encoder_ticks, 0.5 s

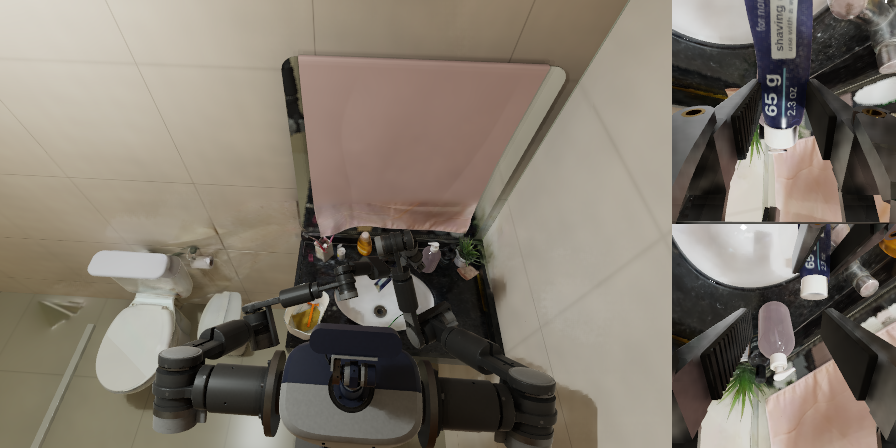R joints -53 112 67 -100 152 -126 58, 516 -209 219, 34 -19 -92, 71 70 11, 51. L joints -122 -103 161 -87 -7 64 153, 534 -168 141, 44 -61 -66, 81 59 0, 31. Camera -152 24 1383, 57 3 -82, 6 -100 0
1440,3324,2808,911,3774,609,2706,51,664,877,3885,1059,1972,2771,3793,31

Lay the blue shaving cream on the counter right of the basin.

1436,3323,2783,930,3769,632,2762,51,667,865,3888,1077,1981,2749,3793,0
